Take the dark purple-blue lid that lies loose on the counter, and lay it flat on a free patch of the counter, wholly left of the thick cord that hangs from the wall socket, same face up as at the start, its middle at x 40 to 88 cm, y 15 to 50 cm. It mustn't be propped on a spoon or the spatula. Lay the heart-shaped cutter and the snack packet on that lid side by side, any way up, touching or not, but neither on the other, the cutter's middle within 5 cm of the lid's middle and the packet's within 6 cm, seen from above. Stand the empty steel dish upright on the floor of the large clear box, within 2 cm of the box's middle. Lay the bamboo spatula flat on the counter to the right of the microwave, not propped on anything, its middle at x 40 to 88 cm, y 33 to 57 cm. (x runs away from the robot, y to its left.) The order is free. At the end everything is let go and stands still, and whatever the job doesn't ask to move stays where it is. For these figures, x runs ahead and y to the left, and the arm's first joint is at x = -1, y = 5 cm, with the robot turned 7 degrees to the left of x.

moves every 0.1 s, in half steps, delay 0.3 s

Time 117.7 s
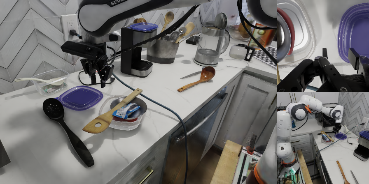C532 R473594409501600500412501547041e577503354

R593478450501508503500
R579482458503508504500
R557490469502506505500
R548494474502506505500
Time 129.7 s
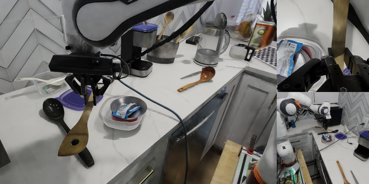C532 R472589370500600500400500500023e586496341

R411520446499462497490
R412522444499462497490
R414532445496460498490
R416542446496458498490
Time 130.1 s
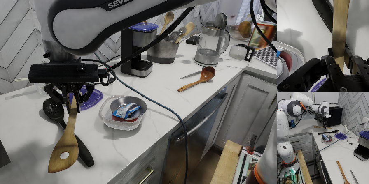C532 R461591361499600501402499481023e578500342

R426562456496468498490
R434576462496478498490
R450584475498488499490
R458582485497494501490
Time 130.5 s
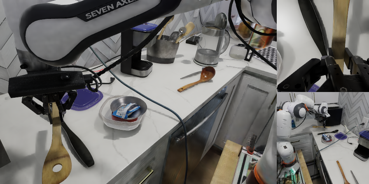C532 R451594353500600501408500462023e569505343

R468572492
R473548495
R478540495
R481534497
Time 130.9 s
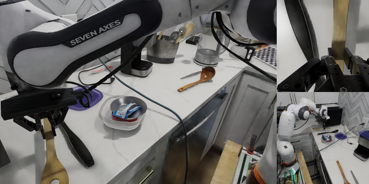C532 R446606349502600500411502455023e562510344

R482534495
R484534496
R487536495
R488536496
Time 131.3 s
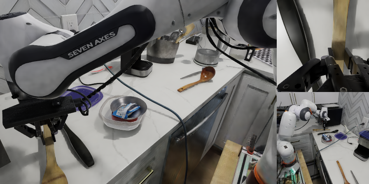C532 R445610349502600500411502455023e560512345

R488536496
R490534497
R491528495
R493522496
